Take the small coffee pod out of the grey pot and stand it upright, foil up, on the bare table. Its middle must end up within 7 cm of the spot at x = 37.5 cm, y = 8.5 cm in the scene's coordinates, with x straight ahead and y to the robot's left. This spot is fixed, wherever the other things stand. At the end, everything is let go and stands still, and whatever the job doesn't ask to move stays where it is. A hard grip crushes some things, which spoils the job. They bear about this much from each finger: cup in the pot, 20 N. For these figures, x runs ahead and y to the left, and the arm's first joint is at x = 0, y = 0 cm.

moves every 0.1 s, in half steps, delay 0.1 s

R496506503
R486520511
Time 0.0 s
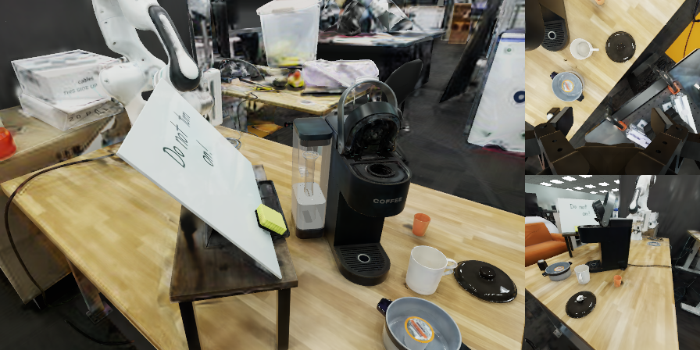C529 R614540361499600497600500496085

R467544521
R447574529
R423606533
R402638529
R384666521500500498500
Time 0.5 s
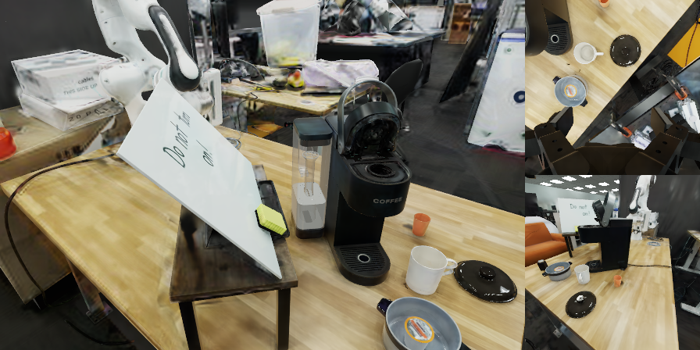C529 R606549365499600498600500496085

R370690503
R362708482502500498500
R363720457
R398672457
R404674437
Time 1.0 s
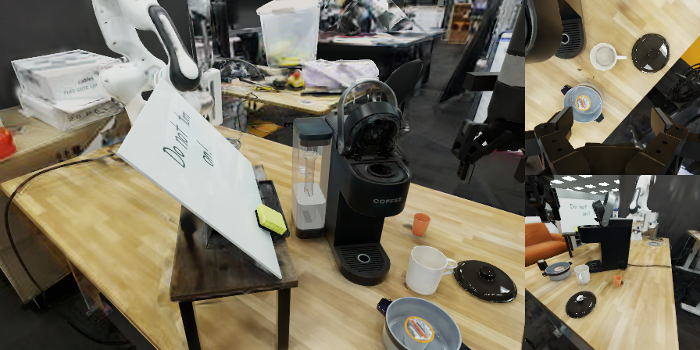C529 R586577365500600499600500496085

R415674419
R420680402502500500500
R427680388
R443668383
R458648388
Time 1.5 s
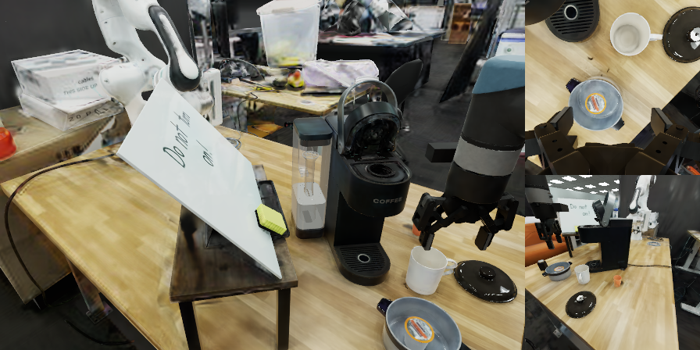C529 R573603353500600500600500496085

R473620401
R485588423
R494558448
R500534467
R502520481
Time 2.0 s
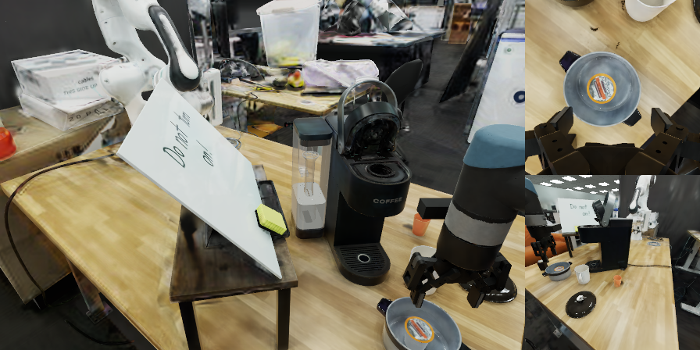C529 R569617341499600500600501496085

R504512489
R505508493
R505506493
R505504495
R503504495
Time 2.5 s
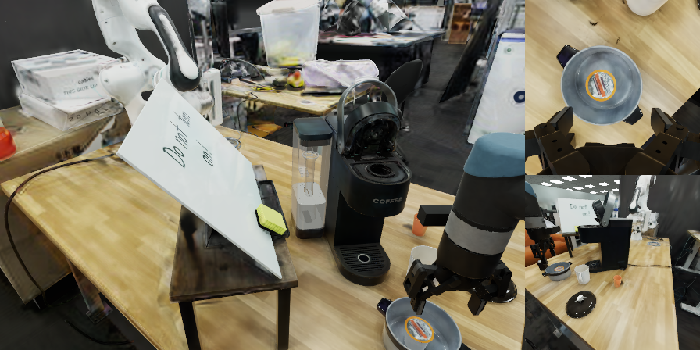C529 R570618340500600500600500496085

hold
hold
hold
hold
hold
R493508507500500500476
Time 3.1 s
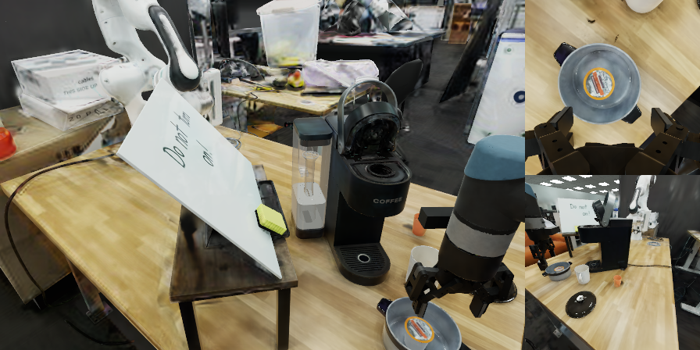C529 R570619340500600499600500496085

R488516511500500500476
R483526516500500500476
R477532519
R476534521500500502485
R476536521
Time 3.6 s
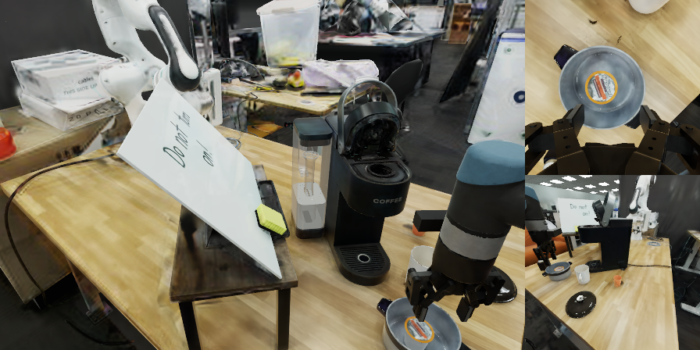C529 R568622341501600499600499496061

R476534521
R476532521
R481532516
R486530511
R491528508
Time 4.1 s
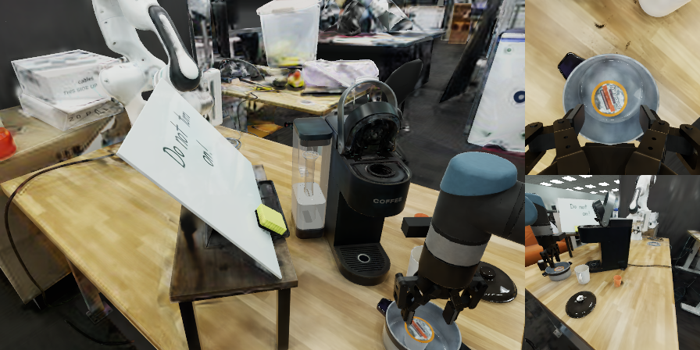C529 R565627344500600499600500496061

R495526505
R495524505
R496522503
R496520503
R496518503
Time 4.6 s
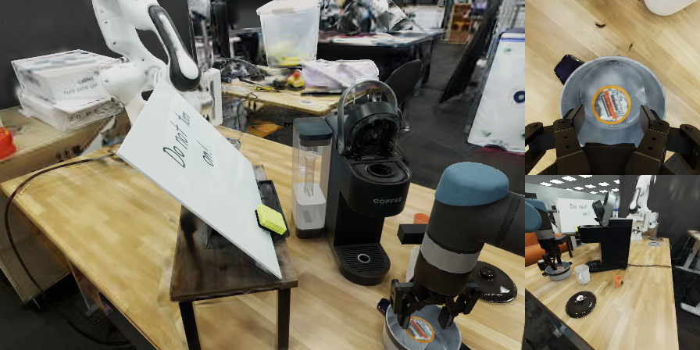C529 R565631344500600500600500496061

R496518503
R496516503
R498514502
R498512502
R498510502
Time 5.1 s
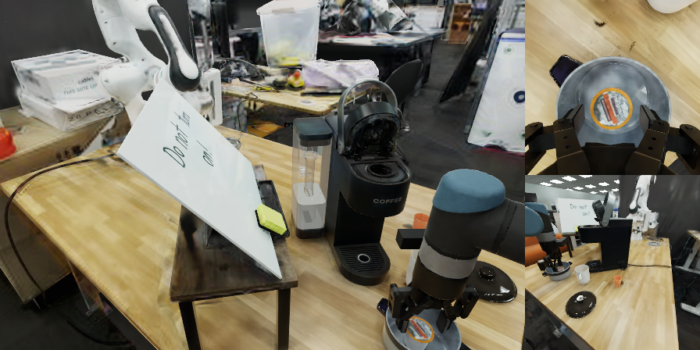C529 R565634344500600500600500496061

R498510502
R498510502
R498508500
R498508500
R498506500
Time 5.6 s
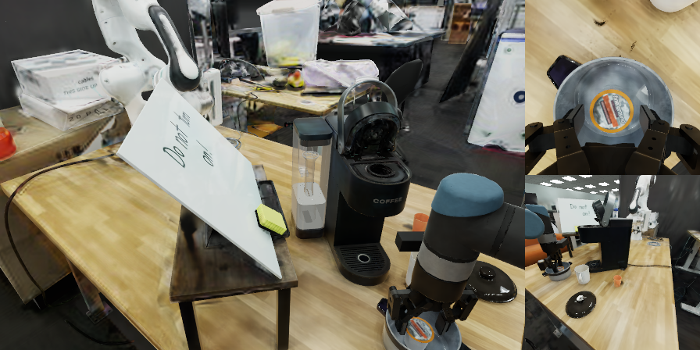C529 R565635344500600500600500496061

R498506502
R498506502
R498508502
R498508502
R498508502
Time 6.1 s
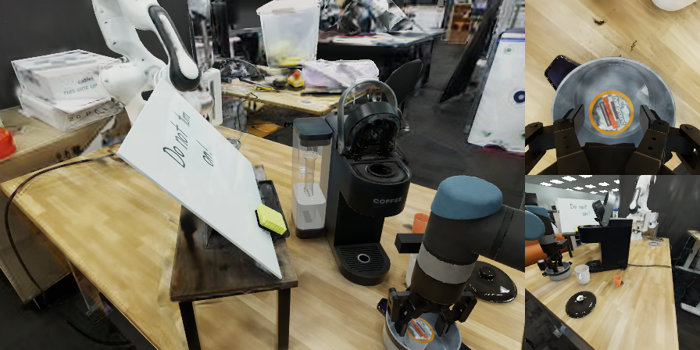C529 R565636344500600500600500496061

R498508502
R498506502
R498504502
hold
hold
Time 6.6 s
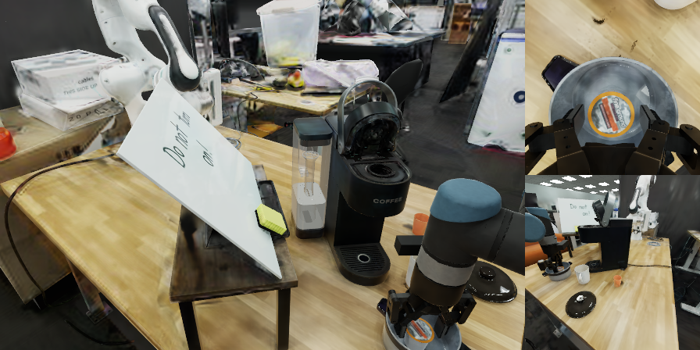C529 R565637344500600500600500496061

hold
hold
R498498500500500500486
R498498500500500500486
R498498500500500500486
hold
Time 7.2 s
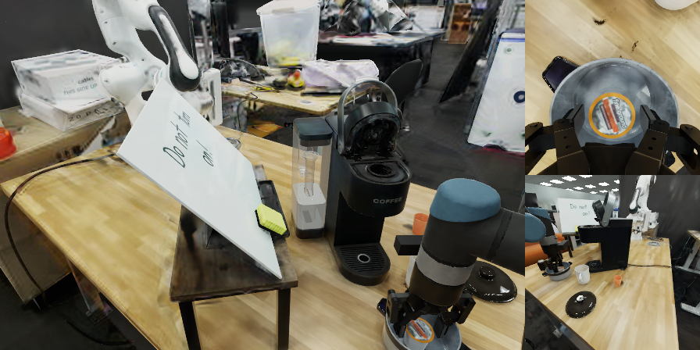C529 R565637344500600499600500496054

R500498500500500500493
hold
R500486500
R500474500
R500464500
R500456500
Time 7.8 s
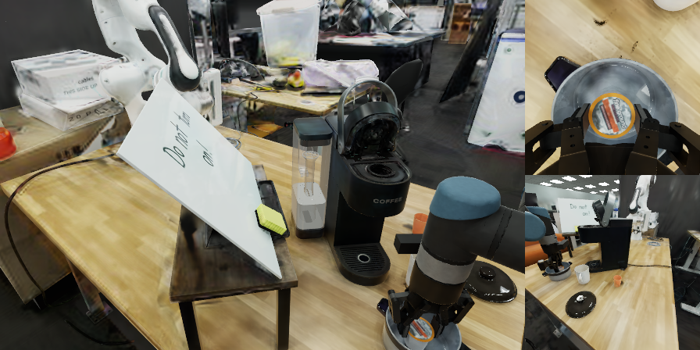C529 R565635344500600499600500496047

R500452500
R500450500
R500452500
R500452500
R500450500
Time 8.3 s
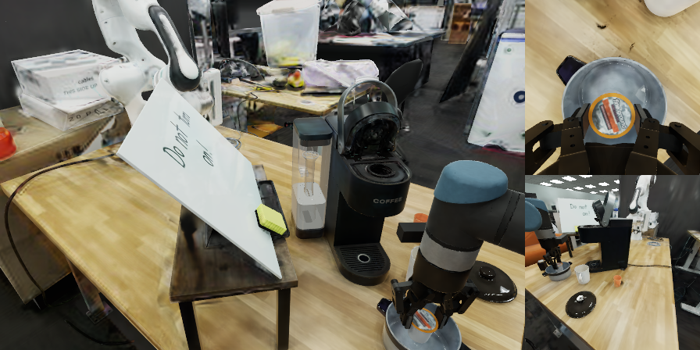C529 R565629344500600499600500496047

R500450500
R498450500
R498448500
R498448500
R498450500
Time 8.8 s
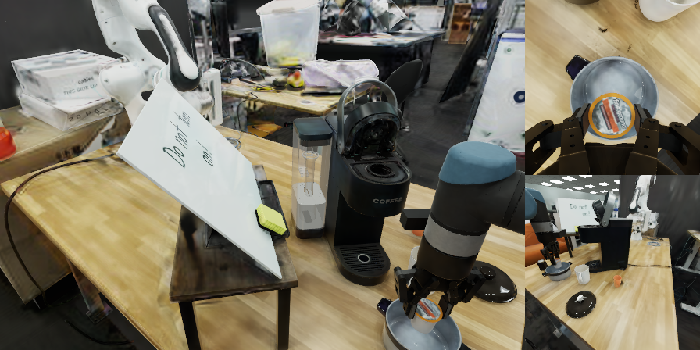C529 R565621344500600499600500496047

R500462500
R500474500
R500484500
R500492500
R498496500
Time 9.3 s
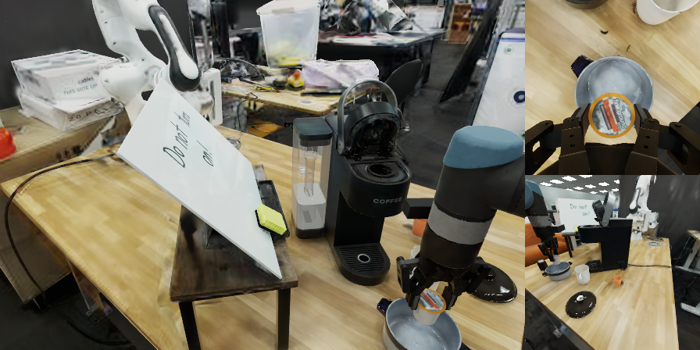C529 R565617344500600499600500496047

hold
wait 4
R521500512
R575502542
R644506570
R704508583
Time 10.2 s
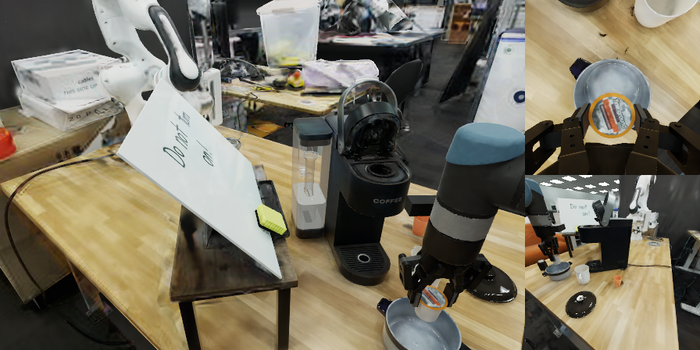C529 R569616347500600500600500496047

R726512574
R702512552
R644510529
R588506513
R548504505
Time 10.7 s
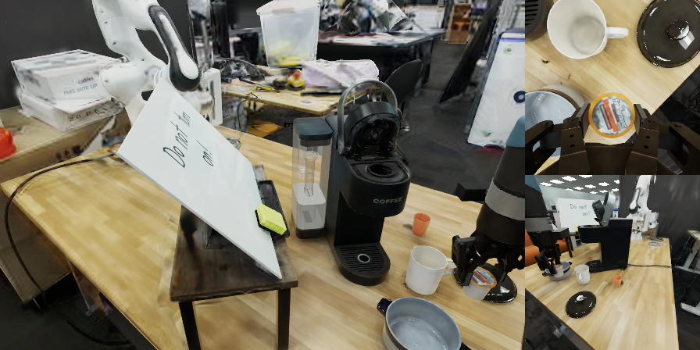C529 R597618357500600500600500496047

R525502501
R512502500
R508502498
R504502497
hold
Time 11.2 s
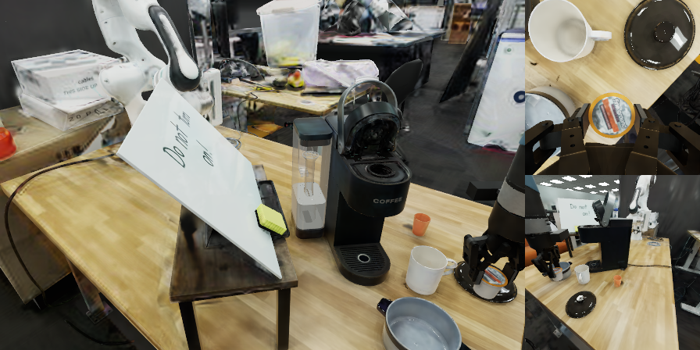C529 R600618357500600500600500496047

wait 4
R498512500
R498524500
R500536500
R500544500
R500546498
